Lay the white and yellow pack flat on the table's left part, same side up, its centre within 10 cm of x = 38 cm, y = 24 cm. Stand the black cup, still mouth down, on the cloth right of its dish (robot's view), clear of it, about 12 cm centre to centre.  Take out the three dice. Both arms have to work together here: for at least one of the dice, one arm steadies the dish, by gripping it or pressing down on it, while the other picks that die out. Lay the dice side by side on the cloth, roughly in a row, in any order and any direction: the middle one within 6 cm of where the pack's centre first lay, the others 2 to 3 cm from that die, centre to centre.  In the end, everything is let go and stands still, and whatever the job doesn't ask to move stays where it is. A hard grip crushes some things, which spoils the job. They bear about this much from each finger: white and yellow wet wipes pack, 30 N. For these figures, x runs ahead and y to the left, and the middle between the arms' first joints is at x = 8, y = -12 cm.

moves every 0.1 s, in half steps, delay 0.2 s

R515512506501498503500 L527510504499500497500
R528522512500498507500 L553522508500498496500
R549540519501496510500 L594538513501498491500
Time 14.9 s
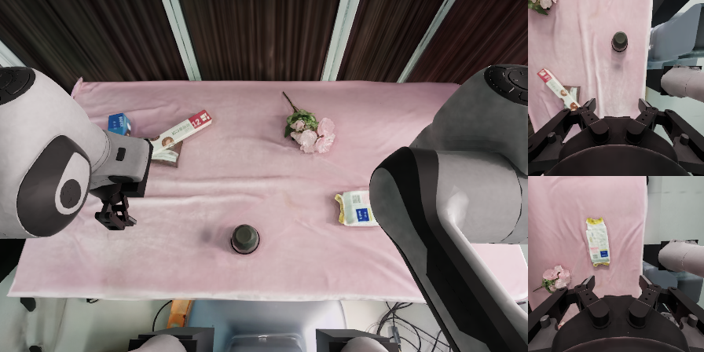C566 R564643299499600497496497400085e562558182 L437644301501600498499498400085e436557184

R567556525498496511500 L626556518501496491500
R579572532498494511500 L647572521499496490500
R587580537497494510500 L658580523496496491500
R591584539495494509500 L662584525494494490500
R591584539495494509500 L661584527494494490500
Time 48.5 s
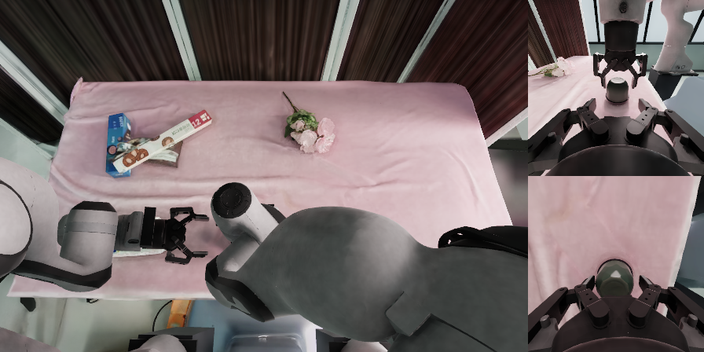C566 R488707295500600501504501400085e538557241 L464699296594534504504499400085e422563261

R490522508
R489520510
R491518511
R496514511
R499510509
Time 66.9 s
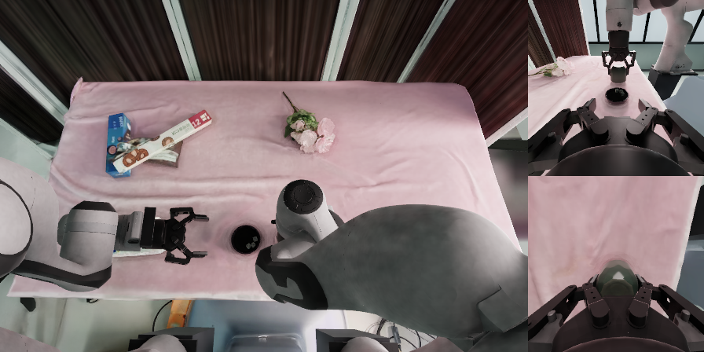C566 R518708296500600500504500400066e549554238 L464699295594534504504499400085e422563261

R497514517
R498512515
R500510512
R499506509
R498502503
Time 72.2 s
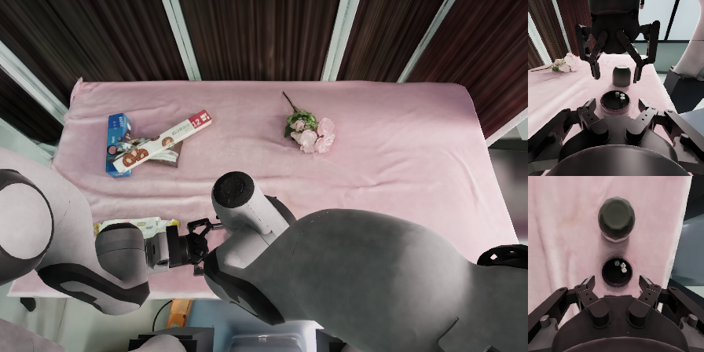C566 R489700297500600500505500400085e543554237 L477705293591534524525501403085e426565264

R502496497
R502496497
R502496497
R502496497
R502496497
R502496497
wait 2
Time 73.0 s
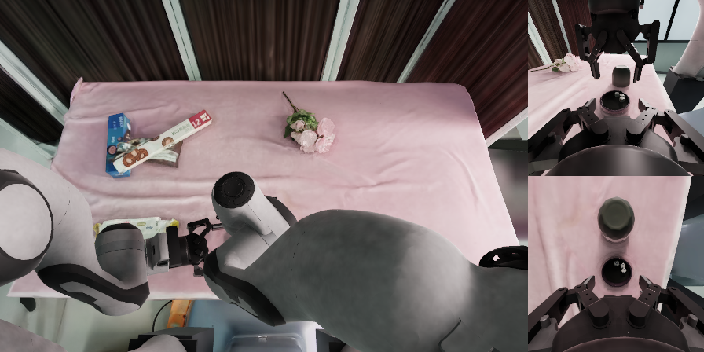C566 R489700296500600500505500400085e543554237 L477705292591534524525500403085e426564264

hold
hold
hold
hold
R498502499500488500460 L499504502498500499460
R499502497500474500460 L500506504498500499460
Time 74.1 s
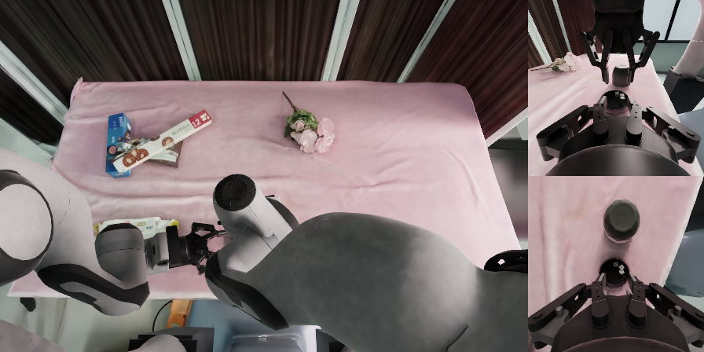C566 R489700295500600500522500402038e543554236 L477705293591534524525500403036e426564264

R492554507499452502500 L502524508501502498489
R492548509499466502500 L503526506
R493542512499480502500 L503530506
R489534515501492503500 L501532505
R485528517 L502536504
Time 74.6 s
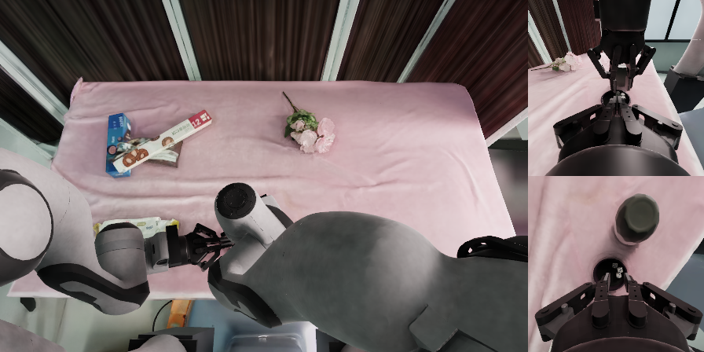C566 R490705293501600500547500412028e540556239 L477705293591535524525500403004e426565264

R485526517 L502536504
R488526516 L501538503
R489528515 L501538503
R490528513 L501538503
R490530513 L501536503
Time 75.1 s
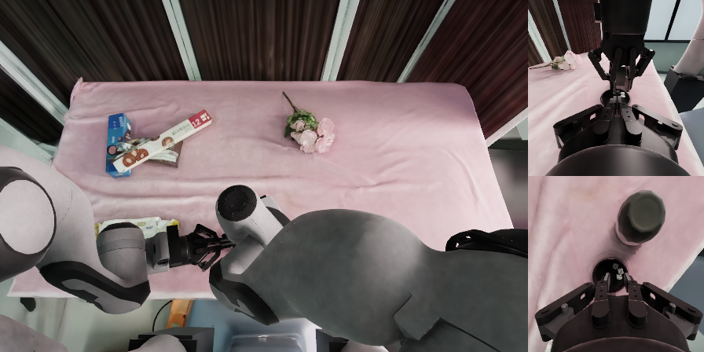C566 R490707293500600501548501412028e539556240 L477706293591535523525499403004e425566265

R493530512 L500532504
R491526511 L500530504
R490524513 L500528504
R490522513 L500526504
R490520513 L501526503
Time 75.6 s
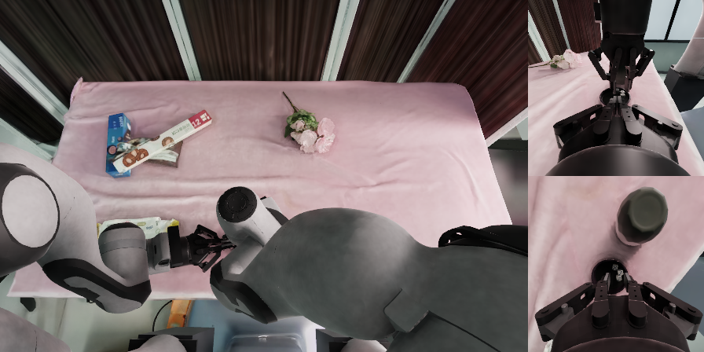C566 R490709293500600501548501412028e538557241 L477708293591535523525499403004e425567267

R490520513 L501522498
R493518512 L500514496
R494516510 L497514494
R494510506 L495512493
R495506504 L495512493
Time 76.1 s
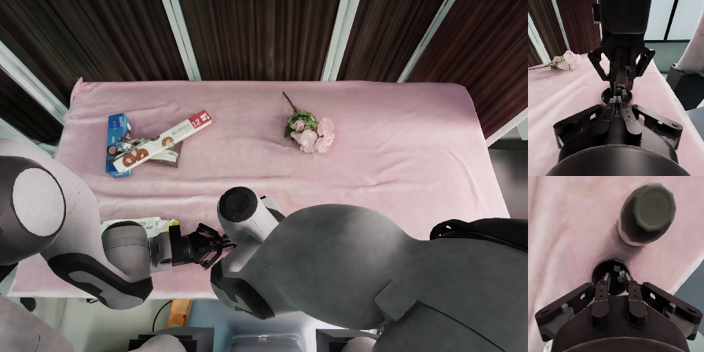C566 R489710294500600501549501413028e537558243 L478709294591533523524501403004e424569270

R497506501 L495512493
R498506499 L495512493
R498506499 L495512493
R498506499498500499479 L495512493
R498506499498500499479 L495512493
R498506499498500499480 L495512493
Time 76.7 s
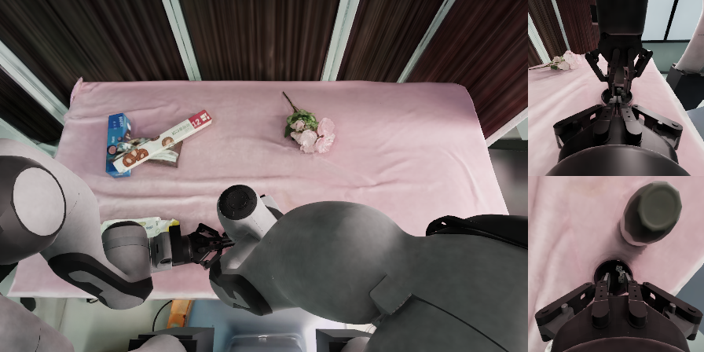C566 R489710295499600501549501413028e536558244 L478709294591533523524501403004e424569270

R500506500498500499493 L495512493
R502508497 L495512493
R503508495 L495512493
R506496494 L495512493
R507486492 L495512493
R507476492 L495512493
R507466492 L495512493
R501470487498492499511 L495512493
R498472483498484499511 L495512493
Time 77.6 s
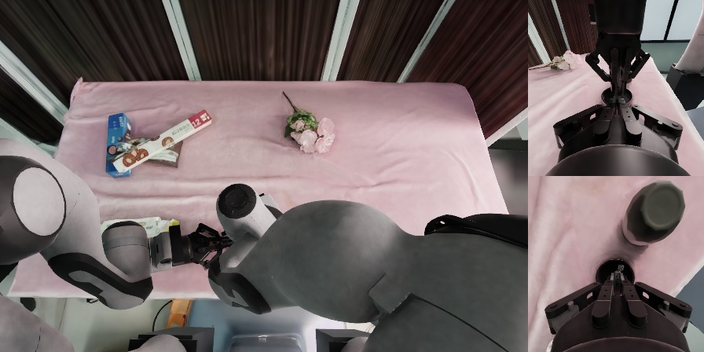C566 R488710296499600501549501413009e536558244 L478709294591533523524501403004e424569270

R496476479498478499511 L495512493
R497478477498480499500 L495512493
R499484481498474499500 L495512493
R502490485499468497500 L495512493
R507492488499470497500 L495512493
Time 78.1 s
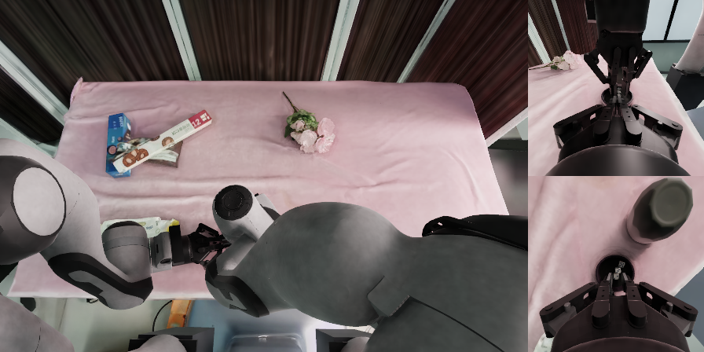C566 R486710294499600501559501420020e536558243 L478709294591533523524501403004e424569270

R508492491499480497500 L495512493
R511492493499490497500 L495512493
R511492493 L495512493
R511492493 L495512493
R511490493 L495512493
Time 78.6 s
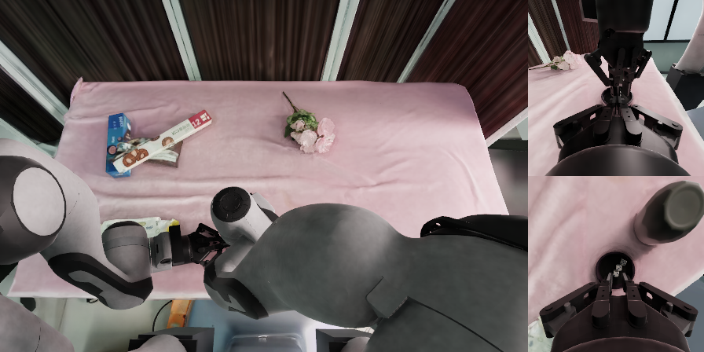C566 R485710294498600500568501427020e536558243 L478709294591533523524501403004e424569270

R511490493 L495512493
R508490493 L495512493
R507490495 L495512493
R505488496 L495512493
R504488498 L495512493
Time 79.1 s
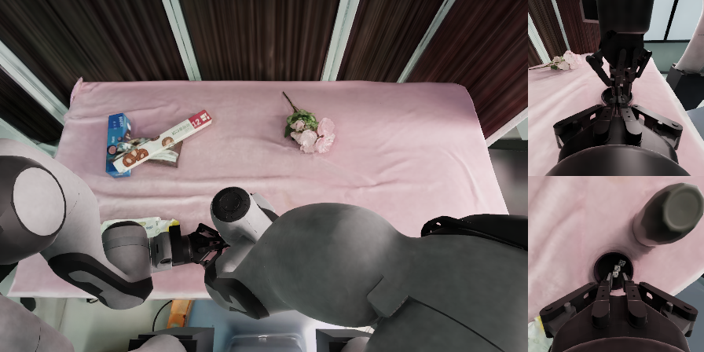C566 R486710293500600500569500428020e536558243 L478709294591533523524501403004e424569270

R503490499 L495512493
R501492498 L495512493
L495512493
L495512493
L495512493
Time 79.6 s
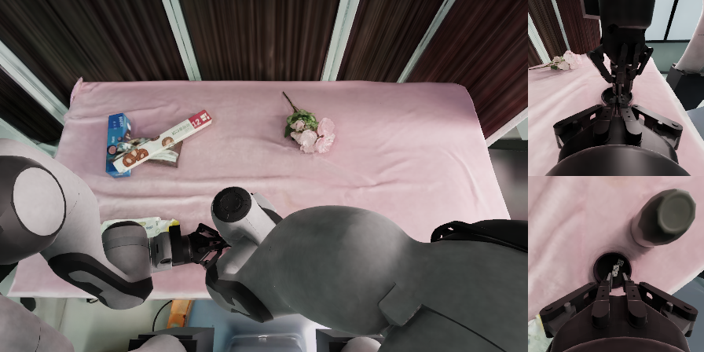C566 R487709293500600500570500428020e537557242 L478709294591533523524501403004e424569270

R499504502 L495512493
R497504501 L495512493
R497504501 L495512493
R497504501 L495512493
R497504501 L495512493
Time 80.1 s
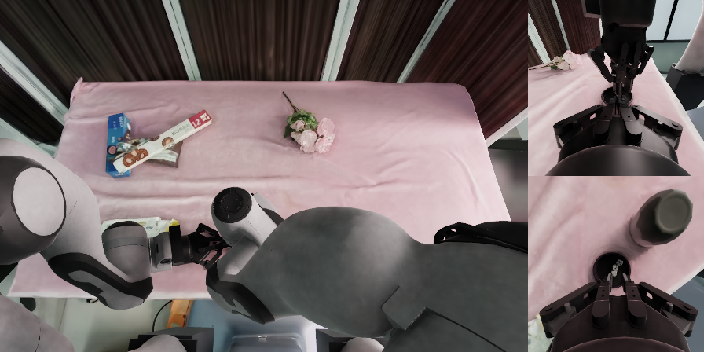C566 R487708293500600500569500428020e538557242 L478709294591533523524501403004e424569270

R497504501 L495512493
R497504501 L495512493
R497504501 L495512493
R497504501 L495512493
R497504501 L495512493
R496504502500512500510 L495512493
R496504502500524500510 L495512493
R492504507500532500500 L495512493
R487506511500536500495 L495512493
R487506511500538500495 L495512493
R487506511500538500495 L495512493
R489508510500528500500 L495512493
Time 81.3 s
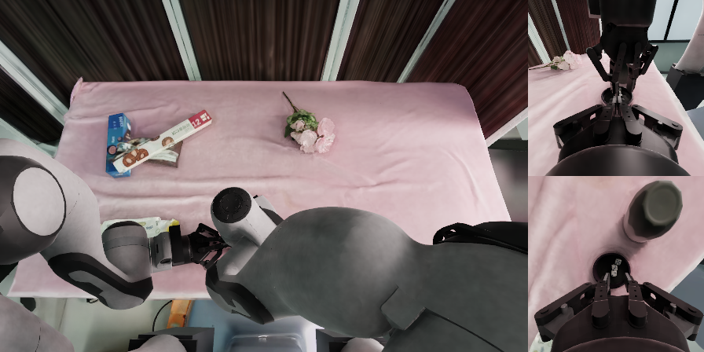C566 R487708293500600500556501417027e538557242 L478709294591533523524501403004e424569270

R490510508500516500500 L495512493
R492510509499508502500 L495512493
R493512508 L495512493
R493512508 L495512493
R492512507 L495512493
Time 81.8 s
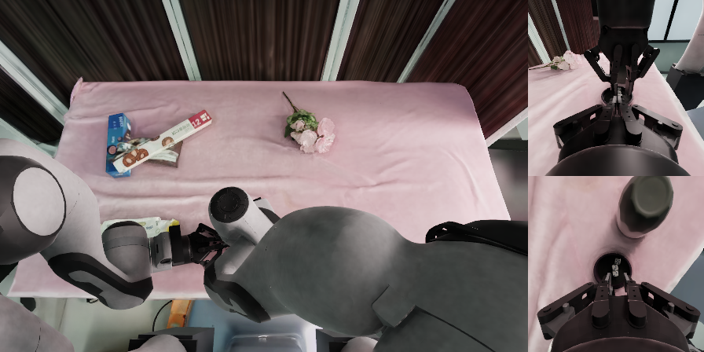C566 R486709293500600501545500411024e536558242 L478709294591533523524501403004e424569270

R490512508 L495512493
R490514508 L495512493
R492514507 L495512493
R495514504 L495512493
R494512506 L495512493
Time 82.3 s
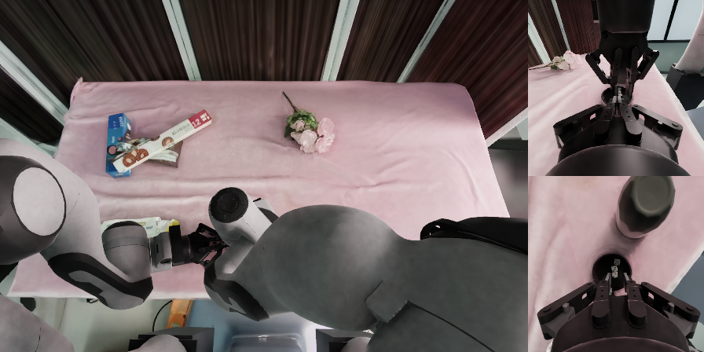C566 R486710293501600500545500411024e536558243 L478709294591533523524501403004e424569270

R494510506 L495512493
R494508506 L495512493
R493506505 L495512493
R492504507 L495512493
R492504507 L495512493
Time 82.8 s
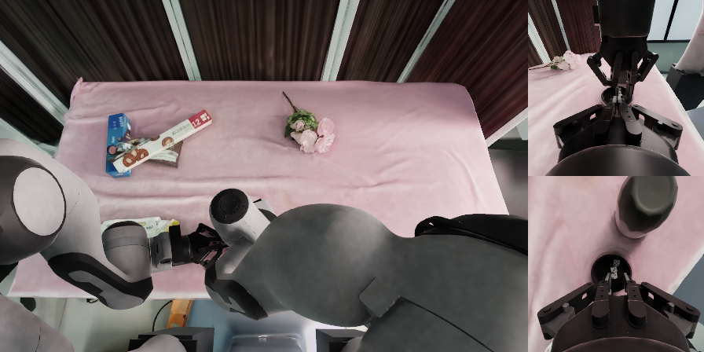C566 R486711293501600500545500411024e535559244 L478709294591533523524501403004e424569270

R494504506 L495512493
R496504502 L495512493
R496504502 L495512493
L495512493
L495512493
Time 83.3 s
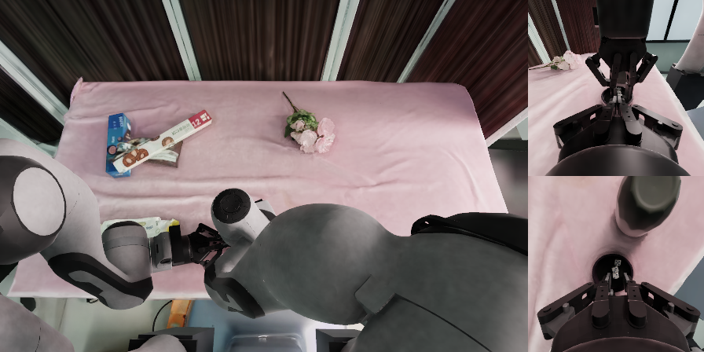C566 R486712293499600500543501410024e534559244 L478709294591533523524501403004e424569270

L495512493
L495512493
L495512493
L495512493
L495512493
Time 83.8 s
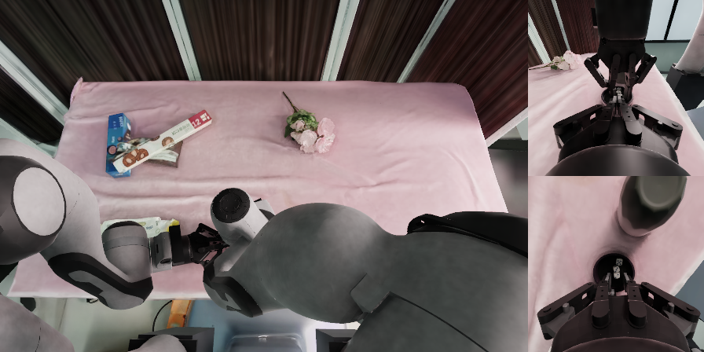C566 R485712294499600500544501410024e534559244 L478709294591533523524501403004e424569270

R501498498498500499476 L495512493
R501498498498500499476 L495512493
R501498498499500497476 L495512493
R501498498499500497490 L495512493
R501498498499500497491 L495512493
R501498498498500499491 L495512493
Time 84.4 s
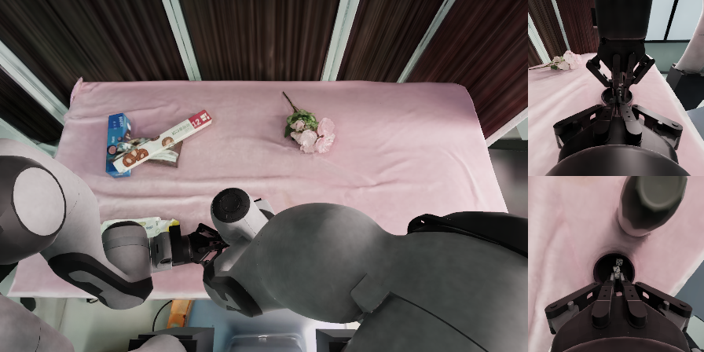C566 R485712294499600500544501410009e534559244 L478709294591533523524501403004e424569270

R503498499500500500491 L495512493
L495512493
L495512493
L495512493
L495512493
R505486499 L495512493
R507474495 L495512493
R510450499 L495512493
R513428505 L495512493
R522430534502504501491 L495512493
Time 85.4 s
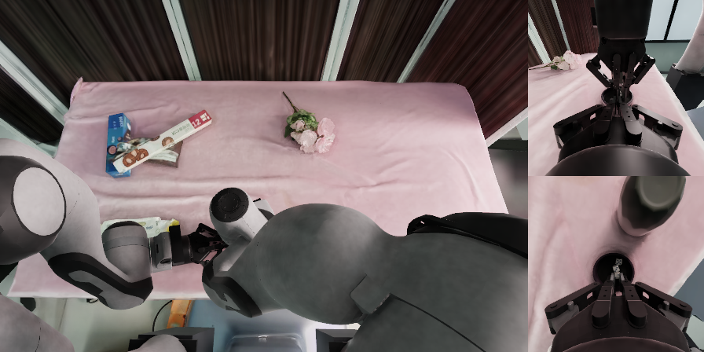C566 R485712294500600500544500410009e534559244 L478709294591533523524501403004e424569270

R533442559502506501491 L495512493
R537462568503506499491 L495512493
R541480580501506498491 L495512493
R541492584 L495512493
R539498588501504498491 L495512493
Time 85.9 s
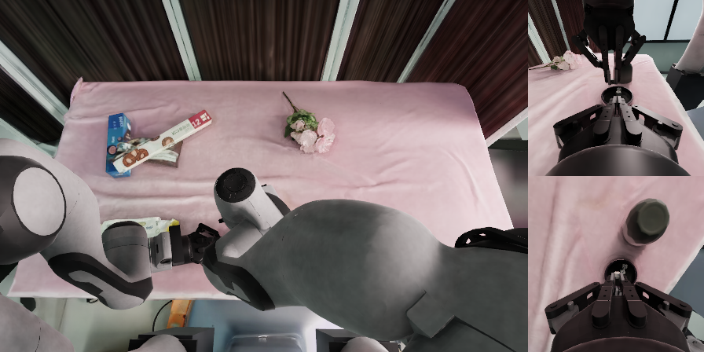C566 R489703301499600500540501408009e540556241 L478709294591533523524501403004e424569270

R551504583500506500491 L495512493
R562510573498506499491 L495512493
R568512563498506499491 L495512493
R578510541498506499491 L495512493
R584508523497508501491 L495512493
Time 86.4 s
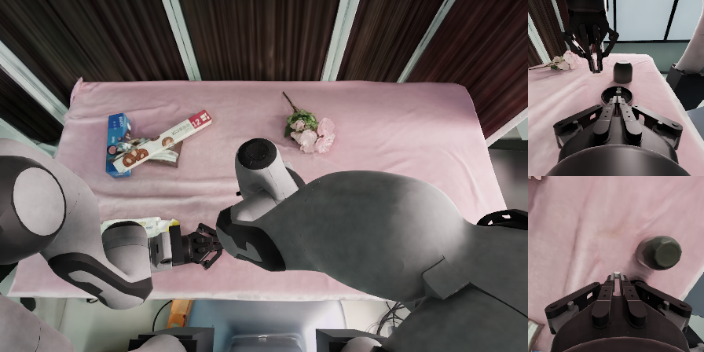C566 R499701315499600501536501407009e542557245 L478709294591533523524501403004e424569270

R587506509497508501491 L495512493
R592506498499508502491 L495512493
R595502493499508502491 L495512493
R596496491502508504491 L495512493
R596490491503508506491 L495512493
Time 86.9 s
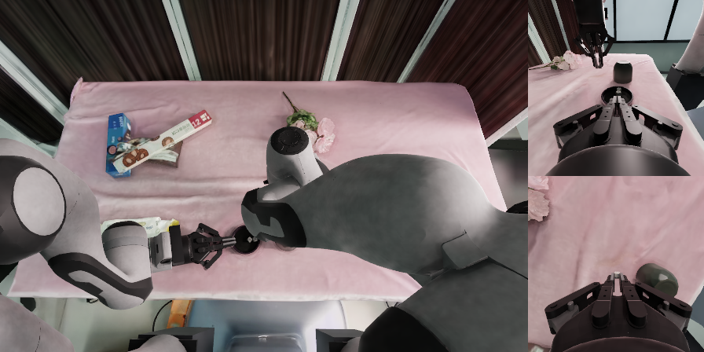C566 R515703321502600499531499405009e545557247 L478709294591533523524501403004e424569270

R596488491503508506491 L495512493
R594486490503508506491 L495512493
R594488490504508505491 L495512493
R591488491504508505491 L495512493
R591490491504508505491 L495512493
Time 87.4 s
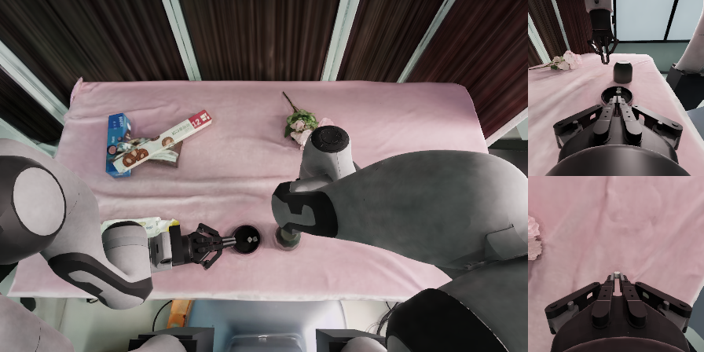C566 R534704321502600498525498403009e551556247 L478709294591533523524501403004e424569270

R591490491504508505491 L495512493
R593490492504508505491 L495512493
R590490492506508506491 L495512493
R590490492506508506491 L495512493
R590492492507508504491 L495512493
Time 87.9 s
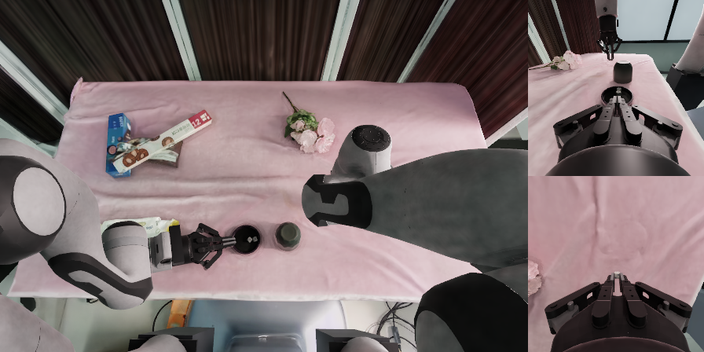C566 R553704321502600498519497402009e556555246 L478709294591533523524501403004e424569270

R588492491505508503491 L495512493
R587492493505508503491 L495512493
R589492494504508505491 L495512493
R588494496504508505491 L495512493
R582504499505508503491 L495512493
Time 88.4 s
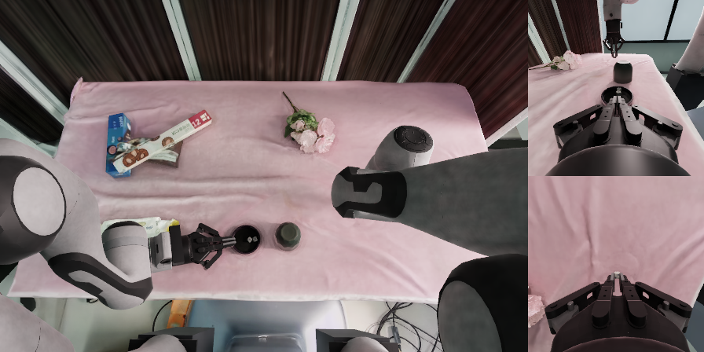C566 R572704321501600498514498401009e560555246 L478709294591533523524501403004e424569270

R571512502503508502491 L495512493
R557520505503506502491 L495512493
R542522508 L495512493
R527532509503504499491 L495512493
R516536509502504497491 L495512493
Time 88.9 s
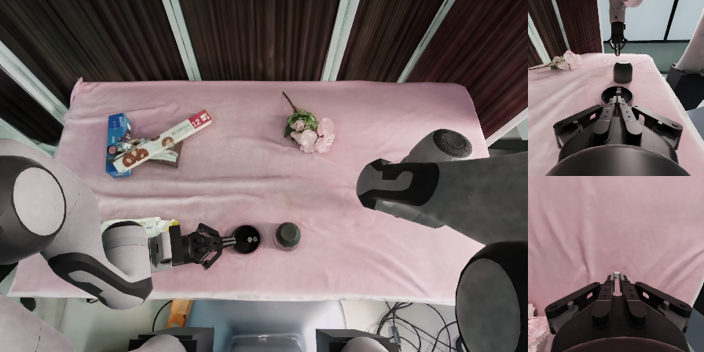C566 R585704319499600499508499400009e564555247 L478709294591533523524501403004e424569270

R507538508502504497491 L495512493
R504538509 L495512493
R504536509501504498491 L495512493
R507528508 L495512493
R507526508 L495512493
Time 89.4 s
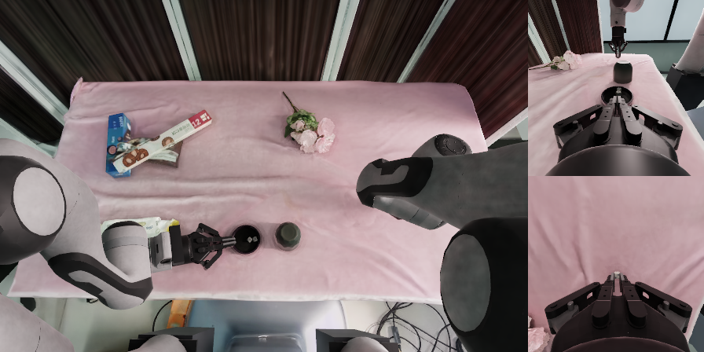C566 R587708319499600499505499400009e563557252 L478709294591533523524501403004e424569270

R507524508 L495512493
R507522508 L495512493
R505518507 L495512493
R505516507 L495512493
R505512507 L495512493
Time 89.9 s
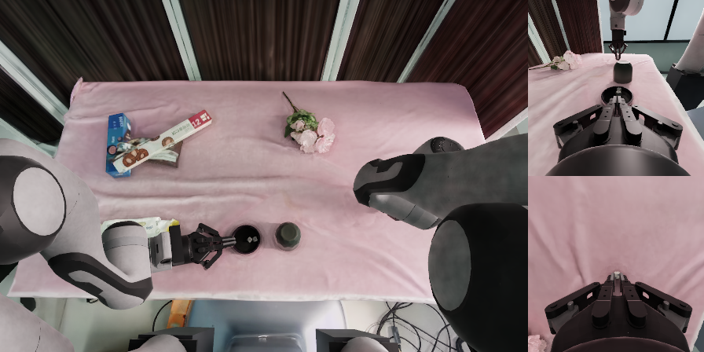C566 R587711319499600499504499400009e562559255 L478709294591533523524501403004e424569270

R504510509 L495512493
R505508507 L495512493
R505508507 L495512493
R506508506 L495512493
R504508505 L495512493
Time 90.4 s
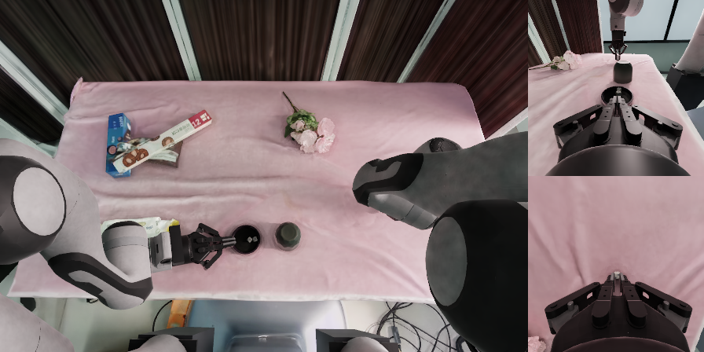C566 R588712320499600499504499400009e562559256 L478709294591533523524501403004e424569270

R502504504 L495512493
L495512493
L495512493
L495512493
L495512493
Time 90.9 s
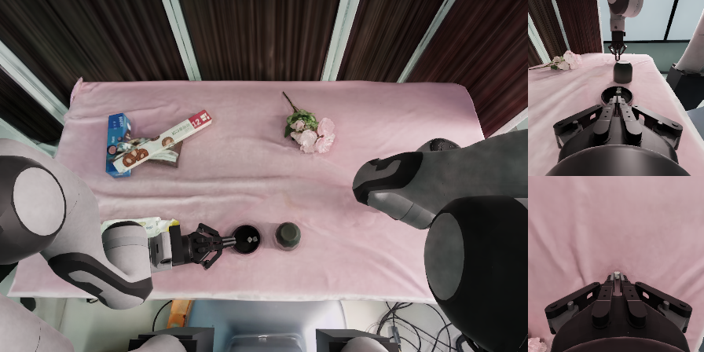C566 R588713320499600500504500400009e562560257 L478709294591533523524501403004e424569270

R500502500500500500525 L495512493
R500502500500500500525 L495512493
R500502500500500500525 L495512493
R500502500500500500516 L495512493
R500498500500500500505 L495512493
R500494500 L495512493
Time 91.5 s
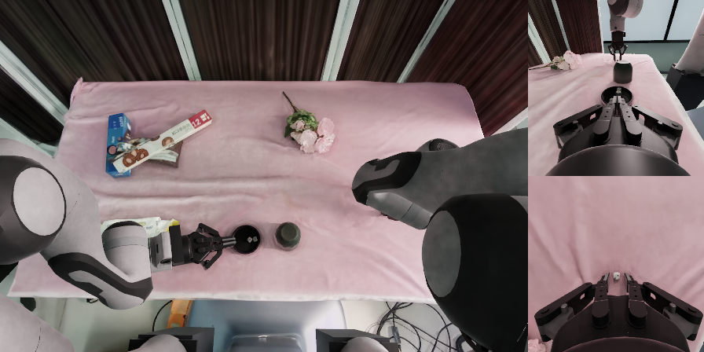C566 R588713320500600500504500400031e562560257 L478709294591533523524501403004e424569270

R498494499 L495512493
R498494499 L495512493
R498494499 L495512493
R498494499 L495512493
R498494499 L495512493
R498494499 L495512493
R498480496 L495512493
R497466494 L495512493
R491450492500500500494 L495512493
R481438489499500502494 L495512493
R444442486499498502494 L495512493
R413450482498494503500 L495512493
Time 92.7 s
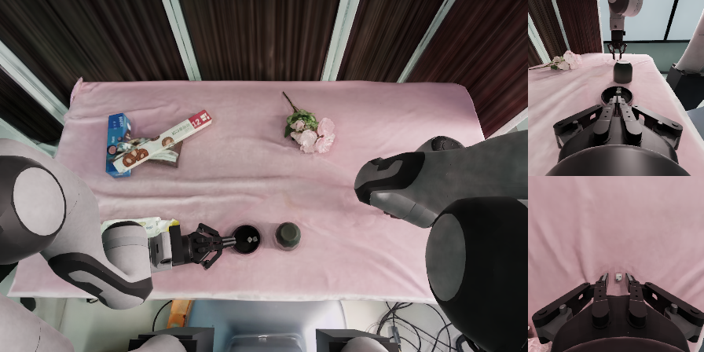C566 R590710322501600501505501400031e562559256 L478709294591533523524501403004e424569270

R377468477498492503500 L495512493
R353482474497490501500 L495512493
R341492474497488501500 L495512493
R338496475497488501500 L495512493
R344498478498488499500 L495512493
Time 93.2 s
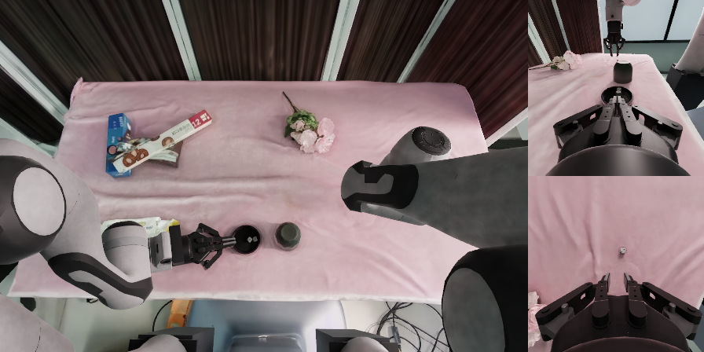C566 R573703322499600501511501401028e561555247 L478709294591533523524501403004e424569270

R349496481498490499500 L495512493
R352496483498490499500 L495512493
R353494486499488497500 L495512493
R353494490499488497500 L495512493
R353498493499490497500 L495512493
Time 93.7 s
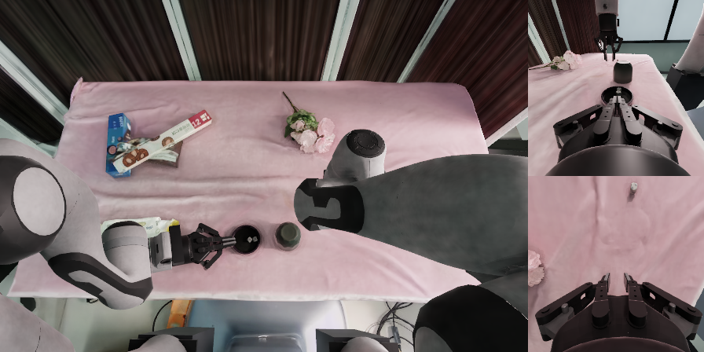C566 R543703320498600501520501402028e554555245 L478709294592533523524501403004e424569270

R352502495498490496500 L495512493
R356508497496490495500 L495512493
R356514492497488494500 L495512493
R358518489497488494500 L495512493
R379520453497488494500 L495512493
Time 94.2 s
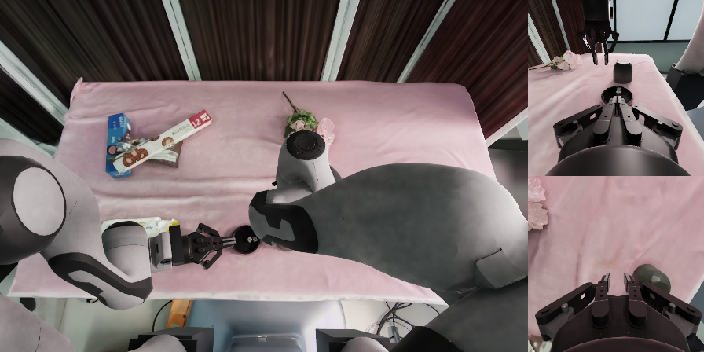C566 R514700319497600502528503404028e547555244 L478709294592533523524501403004e424569270

R400520418497490494500 L495512493
R430518394497490494500 L495512493
R452516384499490495500 L495512493
R474524397500488496500 L495512493
R488530414502488497500 L495512493
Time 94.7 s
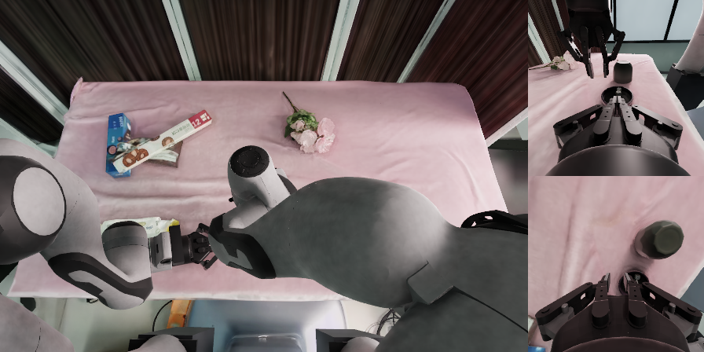C566 R491702308498600500536501407028e540557244 L478709294592533523524501403004e424569270

R500530444502494497500 L495512493
R505530468 L495512493
R505522484 L495512493
R503518490 L495512493
R502516492 L495512493
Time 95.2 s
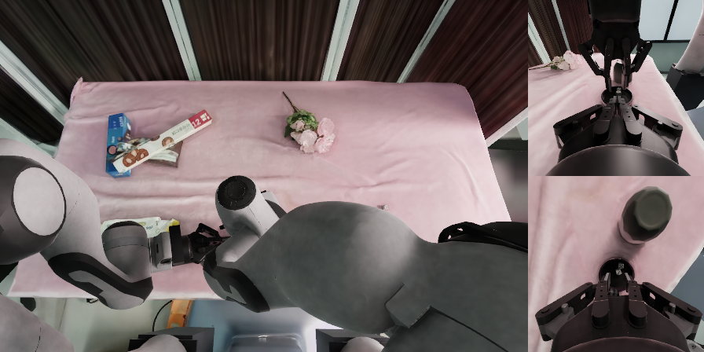C566 R488707296499600499542500409028e538557242 L478709294592533523524501403004e424569270

R502514492 L495512493
R502514492 L495512493
R502514492 L495512493
R501512494 L495512493
R501510494 L495512493
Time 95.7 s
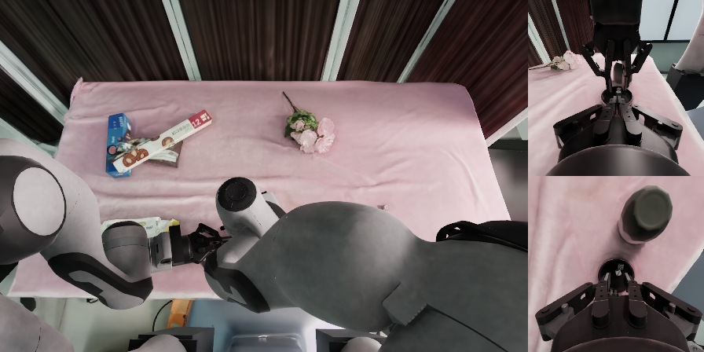C566 R488708296499600499542500409028e537557242 L478709294592533523524501403004e424569270

R499506497 L495512493
L495512493
L495512493
R501496503 L495512493
R501496503 L495512493
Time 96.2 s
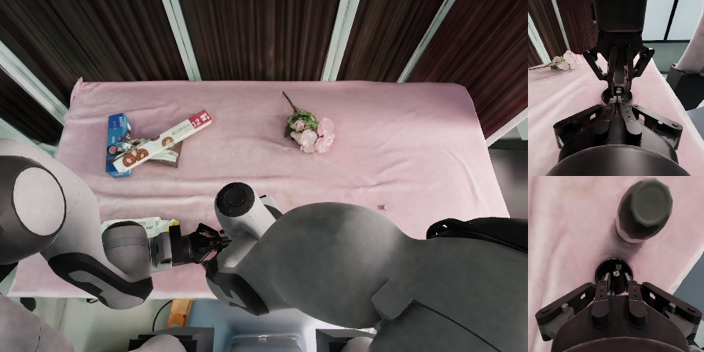C566 R488710295500600500541500409028e536558243 L478709294592533523524501403004e424569270

R501496503 L495512493
R501496503 L495512493
R499496502 L495512493
L495512493
L495512493
L495512493
L495512493
L495512493
L495512493
L495512493
L495512493
R500500500 L495512493
R498502503 L495512493
R498504503 L495512493
R498508503 L495512493
R499510502 L495512493
R499512502 L495512493
R499514502 L495512493
R499516502 L495512493
R501520498 L495512493
R505522496 L495512493
R505522496 L495512493
R502522497 L495512493
R502520497 L495512493
R501518498 L495512493
R501518498 L495512493
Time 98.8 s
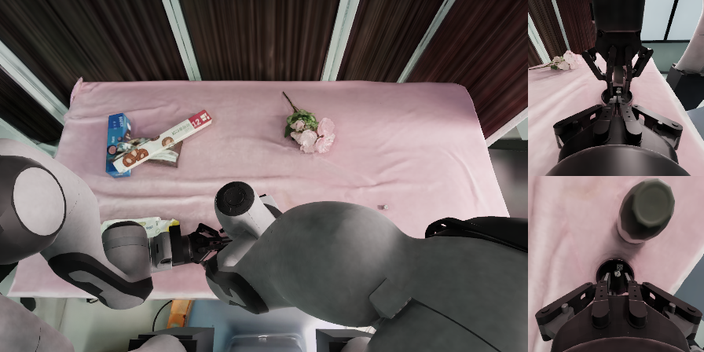C566 R488710296500600500541500409028e536558243 L478709294592533523524501403004e424569270

R501518498 L495512493
R501516498 L495512493
R501512498 L495512493
R498508499 L495512493
R498502499 L495512493
R497496501 L495512493
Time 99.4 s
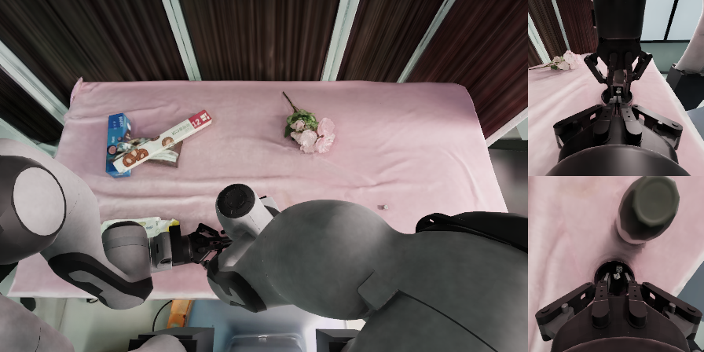C566 R489712296500600500541500409028e535559244 L478709294592533523524501403004e424569270

R497496501 L495512493
R497494501 L495512493
R497494501 L495512493
R499496502 L495512493
R499496502 L495512493
R499496502 L495512493
R500496500 L495512493
L495512493
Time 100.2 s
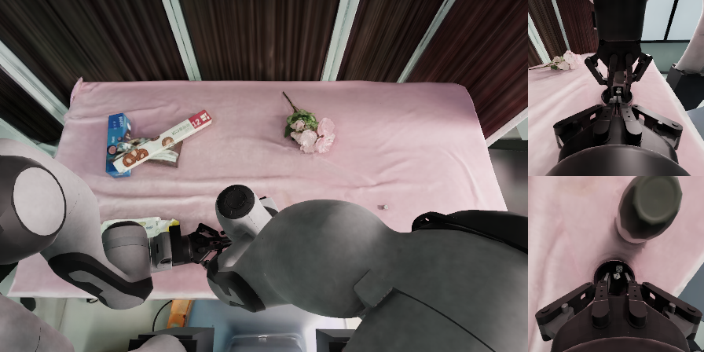C566 R488712295500600500541500409028e534559245 L478709294592533523524501403004e424569270

R503496499 L495512493
R503496499 L495512493
R503496499 L495512493
R503496499 L495512493
L495512493
